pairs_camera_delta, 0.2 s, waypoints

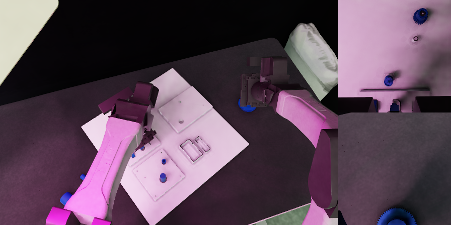R 269 -37 850, -3 -17 99, 100 -3 3, 50. L -85 97 752, -22 21 95, 78 -54 30, 10. Camera 757, 0 -47 -88

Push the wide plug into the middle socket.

R: position x=+0 y=+0 z=+0 rotation rx=+0.1 ry=+0.3 rz=-0.3 grip=-1 | L: position x=+2 y=-2 z=-1 rotation rx=+0.6 ry=+0.2 rz=-0.2 grip=-10
